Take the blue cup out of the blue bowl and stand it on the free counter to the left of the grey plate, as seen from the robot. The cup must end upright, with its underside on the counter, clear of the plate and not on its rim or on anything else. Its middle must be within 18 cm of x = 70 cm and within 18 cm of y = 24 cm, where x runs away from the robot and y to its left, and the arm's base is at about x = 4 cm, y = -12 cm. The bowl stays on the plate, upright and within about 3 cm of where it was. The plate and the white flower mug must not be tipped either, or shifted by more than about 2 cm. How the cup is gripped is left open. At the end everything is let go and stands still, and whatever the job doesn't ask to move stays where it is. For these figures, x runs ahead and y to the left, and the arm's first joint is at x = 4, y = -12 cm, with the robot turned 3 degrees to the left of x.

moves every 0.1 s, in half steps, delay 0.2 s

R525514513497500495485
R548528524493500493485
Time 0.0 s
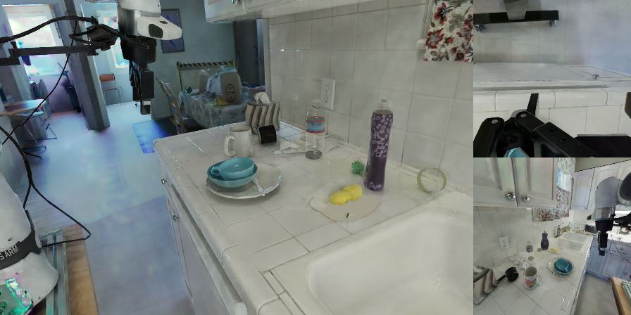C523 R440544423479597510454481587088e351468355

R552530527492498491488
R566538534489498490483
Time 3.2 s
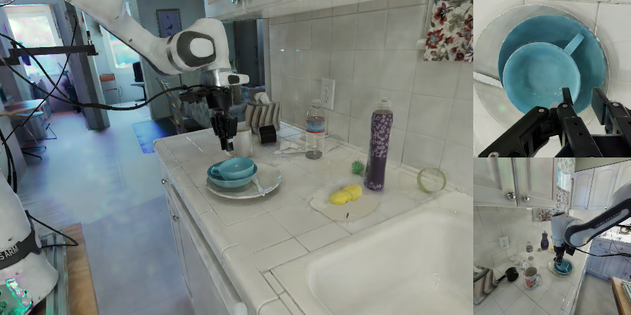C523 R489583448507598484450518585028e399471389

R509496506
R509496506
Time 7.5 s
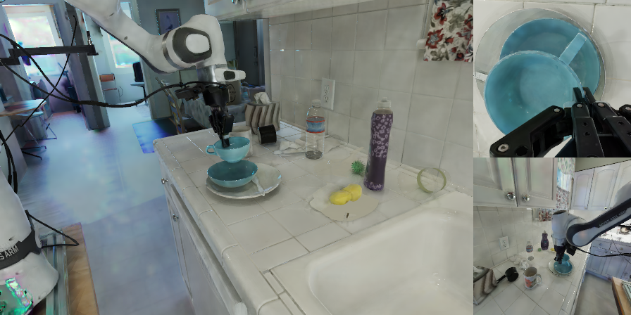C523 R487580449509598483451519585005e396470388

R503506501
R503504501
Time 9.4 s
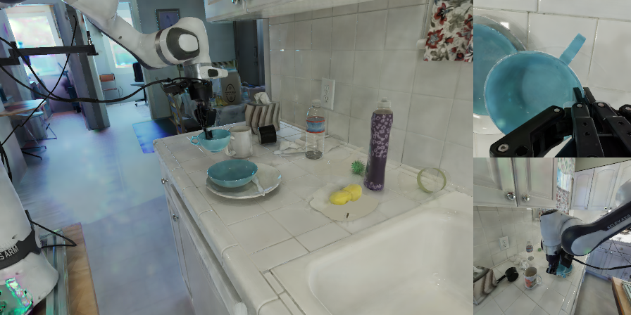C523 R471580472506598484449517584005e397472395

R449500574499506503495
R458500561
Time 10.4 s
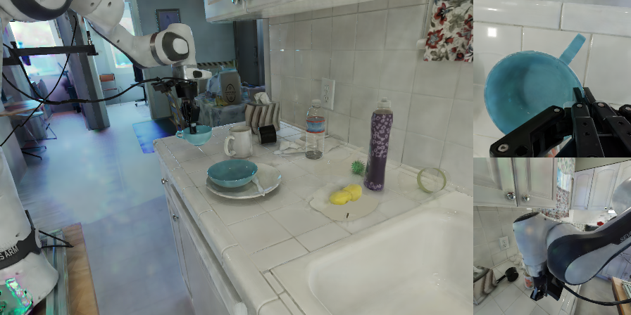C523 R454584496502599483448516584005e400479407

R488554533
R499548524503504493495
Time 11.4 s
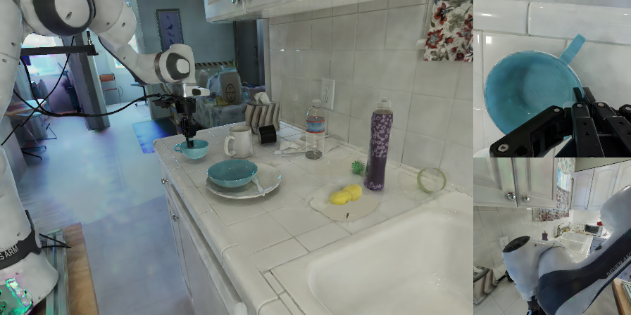C523 R450598502500598482448515584005e404485414

R508518505502502492495
R508514505502502492495
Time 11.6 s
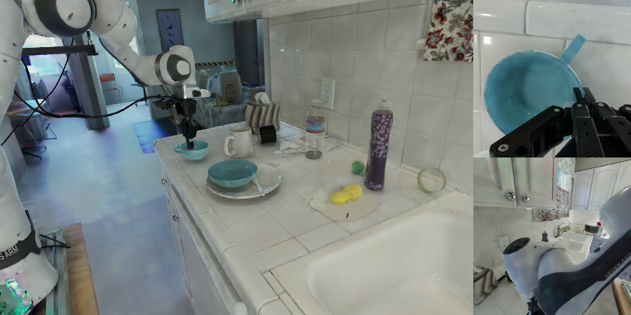C523 R450599502499598482449515584005e404485414

R507508503502502492495
R507508503502502492495
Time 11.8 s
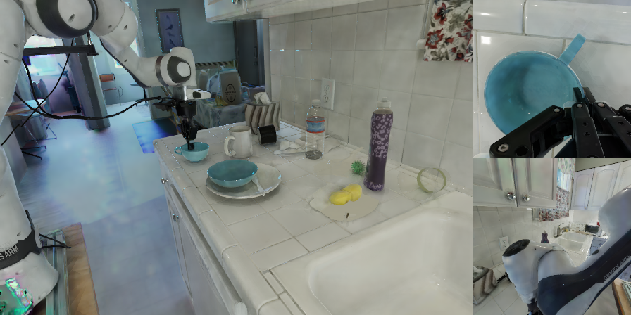C523 R450600502499598482448515584005e404485414

R507508503502502492495
R507508503502502492495
R506506501502502492495
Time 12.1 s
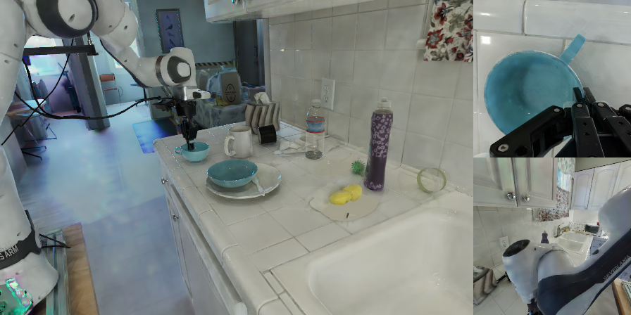C523 R450601502500598482449515584005e404486414

R503506498501502494495
R502506496
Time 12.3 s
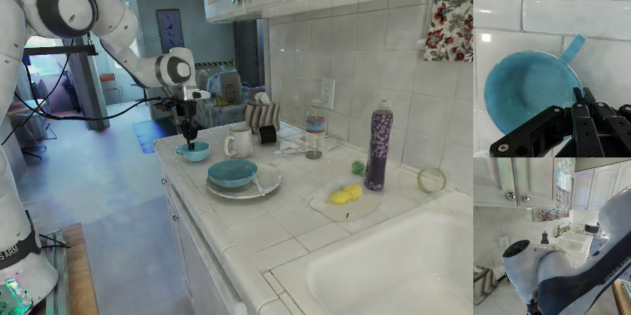C523 R450601503501598482449516585005e404486415

R501504494
R501504494
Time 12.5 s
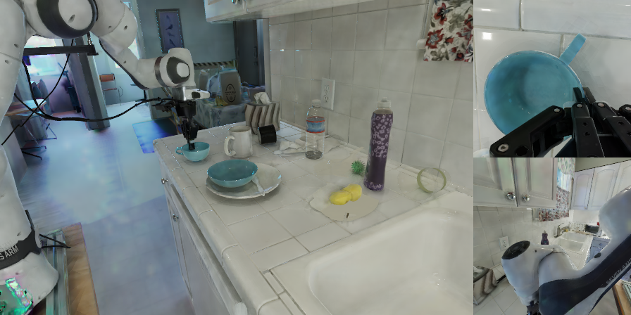C523 R450601503503598483450516585005e404486415

R501504494
R501504494500498500520
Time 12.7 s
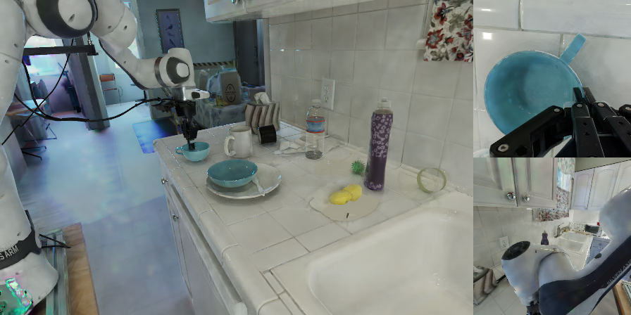C523 R450601503503598483450516585005e404486415

R501502494500498500520
R500496496500498500534
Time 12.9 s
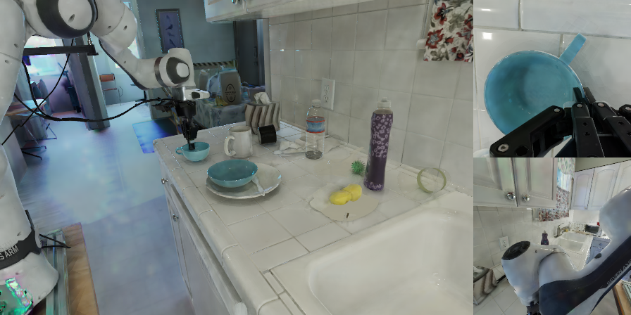C523 R450601503503598483450516585005e404486415

R501486497500498500525
R498456504500498500540
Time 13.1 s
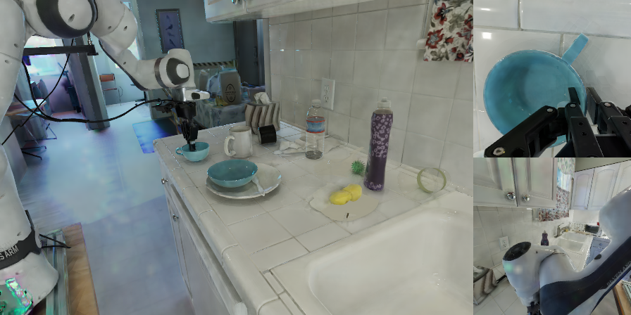C523 R451602503503598483450516585024e404486415

R496428509500498500531
R496386517498498501540
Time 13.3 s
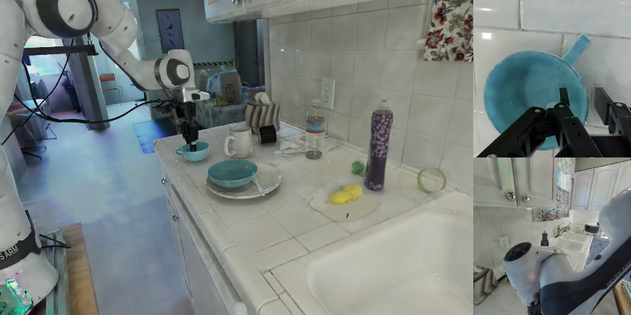C523 R451602503503598483450516585038e404485415

R492354517497500502537
R489378512495500503528
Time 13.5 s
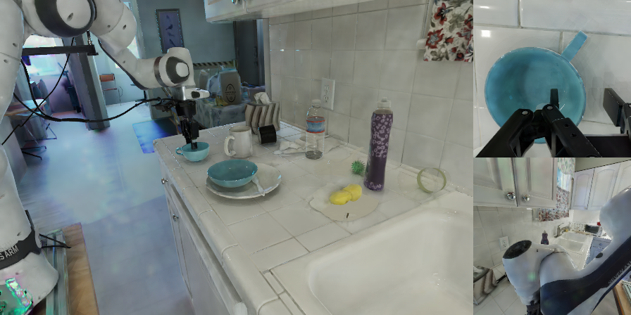C523 R451597504505599484450516585060e403484414

R486416504497500507519
R485458498497498507510
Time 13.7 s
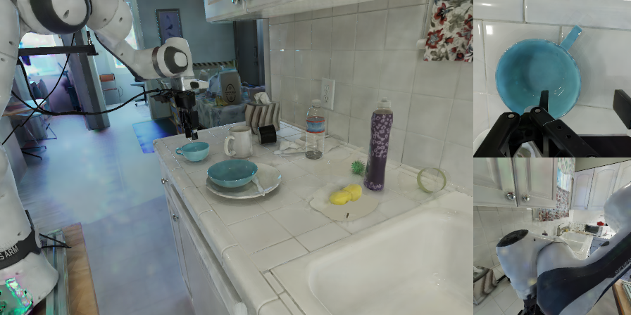C523 R452587506506599484451517585079e401483413

R485482495496498509500
R485490495496498509500
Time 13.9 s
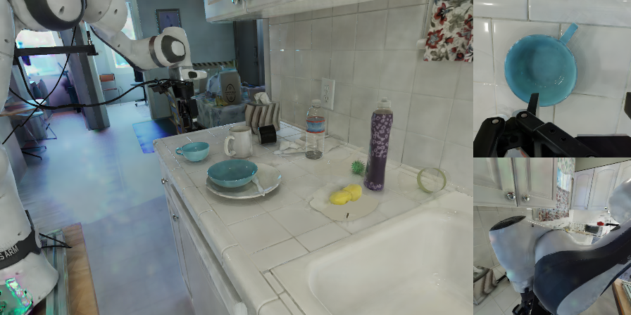C523 R452584506507599484451517586088e400482412

R485490495496498509500
R489488497497498507500
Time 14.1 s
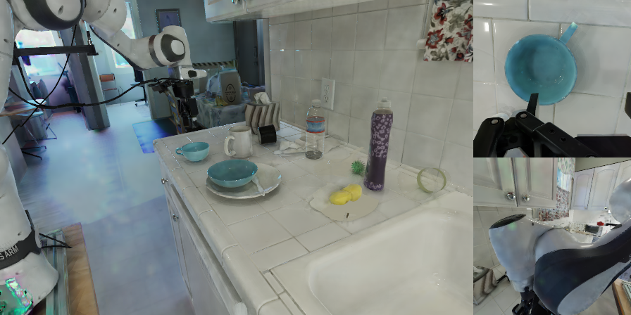C523 R451584506506599484451517586088e400482412

R493490500
R497492502
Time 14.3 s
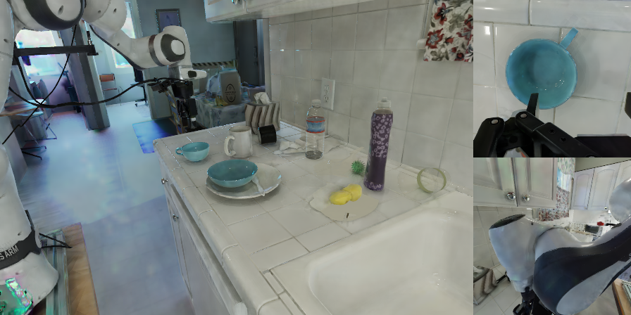C523 R451583506505598483451517585088e400482412

R498496501
hold
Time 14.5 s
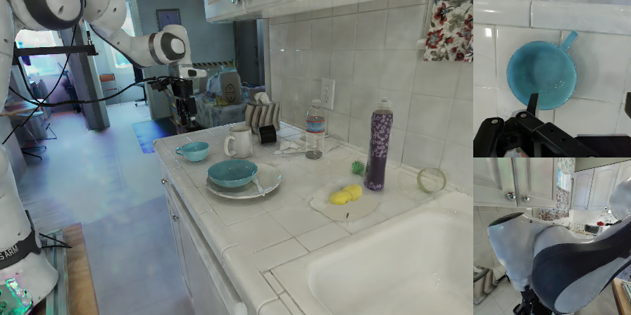C523 R450582506504598483450517585088e400482412

hold
hold
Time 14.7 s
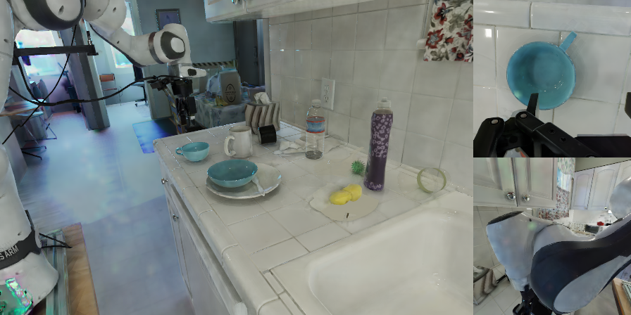C523 R450582506504598483450517585088e400482412

hold
hold
hold
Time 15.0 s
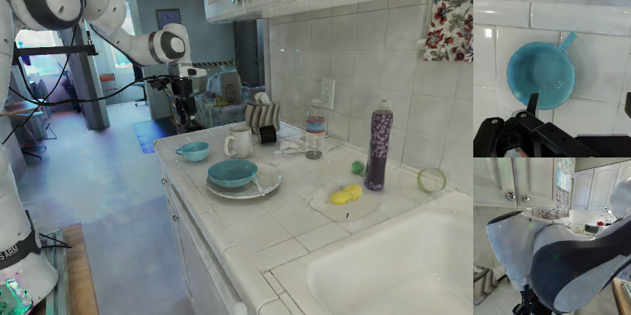C523 R450582506504598483450517585088e400482412

hold
hold
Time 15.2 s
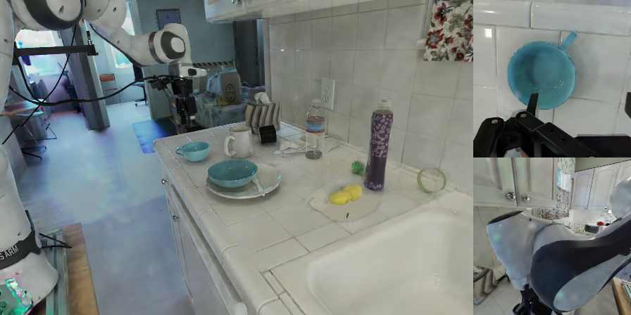C523 R450582506503598483450517585088e400482412

hold
hold
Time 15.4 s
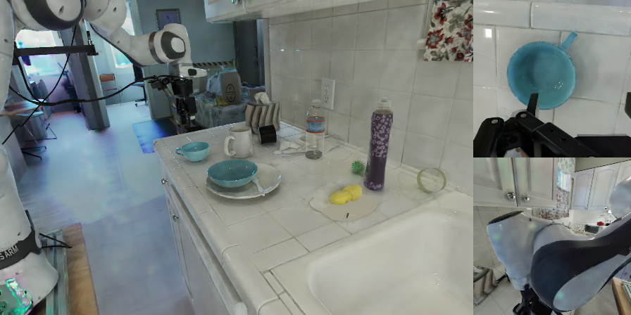C523 R450582506503598483450517585088e400482412

hold
hold
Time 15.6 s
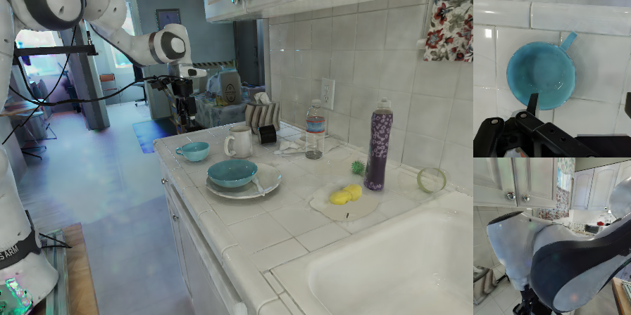C523 R450582506503598483450517585088e400482412

hold
hold
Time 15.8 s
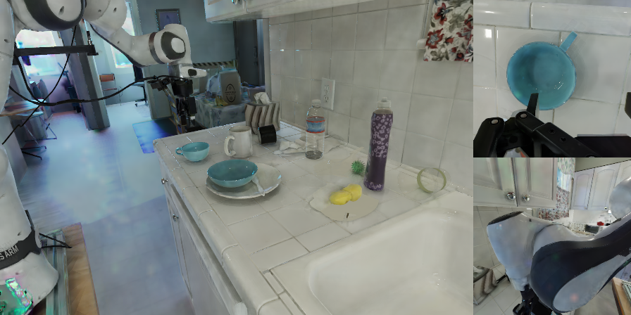C523 R450582506503598483450517585088e400482412

hold
hold
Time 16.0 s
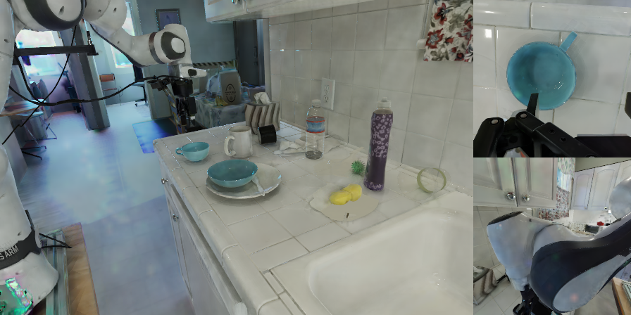C523 R450582506503598483450517585088e400482412

hold
hold
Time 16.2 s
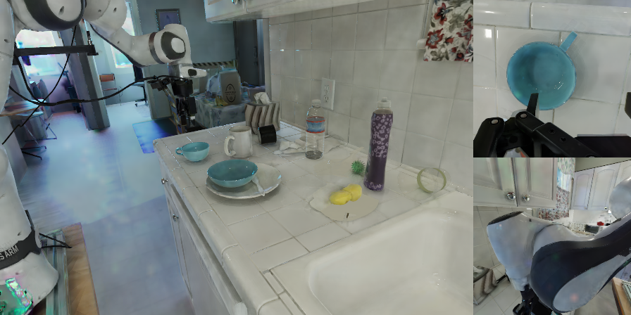C523 R450582506503598483450517585088e400482412

done
